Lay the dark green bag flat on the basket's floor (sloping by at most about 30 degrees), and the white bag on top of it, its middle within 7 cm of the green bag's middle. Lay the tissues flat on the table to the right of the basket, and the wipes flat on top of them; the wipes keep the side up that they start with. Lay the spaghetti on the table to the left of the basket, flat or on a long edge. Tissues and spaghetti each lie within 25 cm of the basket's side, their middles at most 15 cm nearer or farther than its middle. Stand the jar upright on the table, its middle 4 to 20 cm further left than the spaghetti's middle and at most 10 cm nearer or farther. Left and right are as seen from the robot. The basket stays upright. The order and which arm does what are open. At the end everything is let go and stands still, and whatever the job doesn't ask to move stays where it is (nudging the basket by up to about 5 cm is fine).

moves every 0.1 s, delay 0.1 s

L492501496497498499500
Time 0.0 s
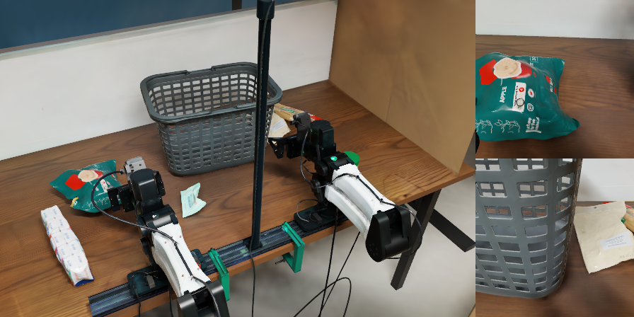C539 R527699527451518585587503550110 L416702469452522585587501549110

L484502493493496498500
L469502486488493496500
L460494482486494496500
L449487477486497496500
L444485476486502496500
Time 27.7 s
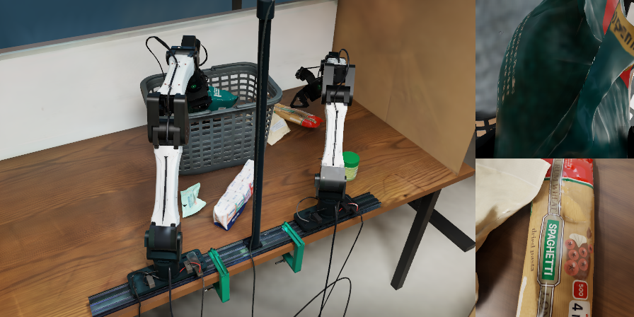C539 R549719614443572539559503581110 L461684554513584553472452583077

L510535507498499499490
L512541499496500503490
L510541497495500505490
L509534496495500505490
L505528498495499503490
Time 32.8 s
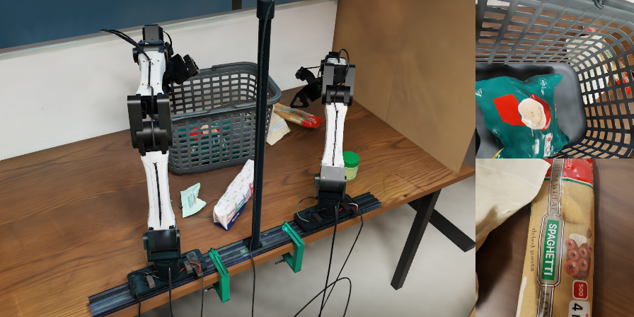C539 R549719614443572539559502581110 L448663546533563570587451503109

L493497477519538534500
L495498480517534531500
L496499485513527524500
L498501487509522518500
L499502490505515511500
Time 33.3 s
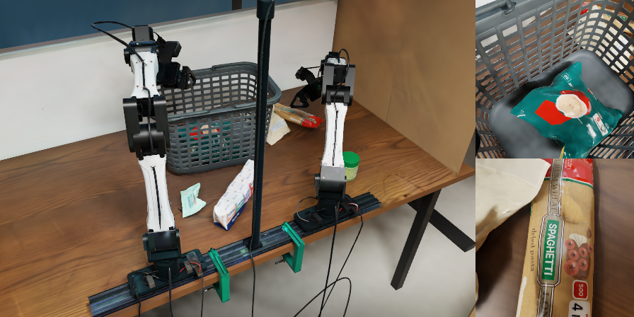C539 R549719614443572539559502581110 L445661539536562570591491461109

L500502493503509506500
L501502494501506503500
L501501495500504501500
L500501496500503500500
L500501496
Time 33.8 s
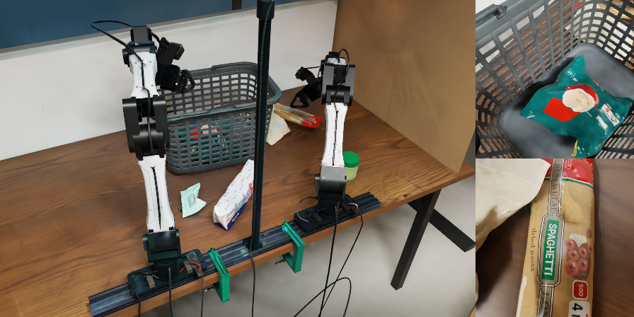C539 R549719614443572539559502581110 L444662538537562569588499453109

L500501496
L500501497
L501501498
hold
hold
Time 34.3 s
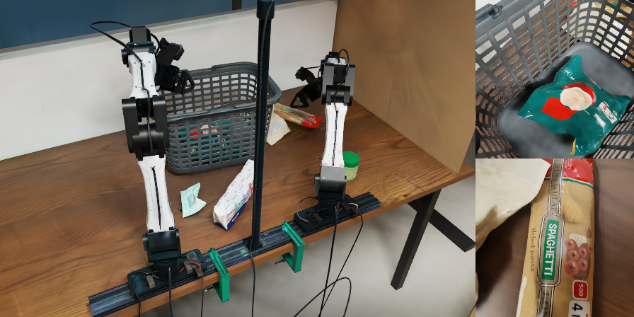C539 R549719614443572539559502581110 L444662537539562568587499451109

hold
hold
R494506507500503500494 L491500491499496500500
R488512514500505500494 L482500483499492500500
R485521514499506500500 L466498468499484499500
R484531509496505500500 L454496459499477500500
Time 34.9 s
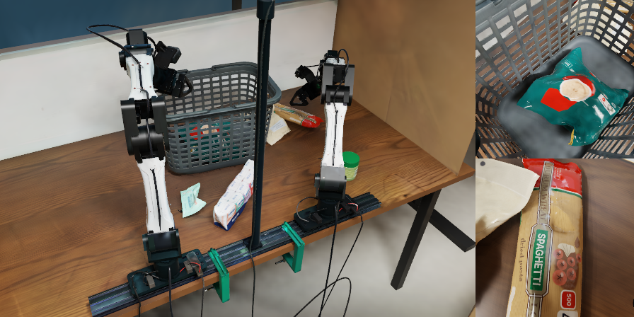C539 R548718618444571544560498580105 L441663532537563568589497454109

R489540503494504500500 L445497450499471500500
R494545499493504500500 L440499446499467500500
R496545498494503500500 L439506443499464499500
R495543497494502500500 L439510443499463499500
R494538497495501500500 L442515441499462498500
